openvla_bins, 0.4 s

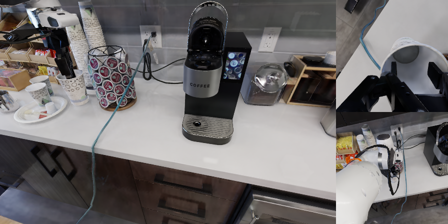R -346 -120 590, 1 81 59, -37 -54 75, 51. Camera 483, -3 -80 -60

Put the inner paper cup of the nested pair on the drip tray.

169 141 123 130 174 162 145
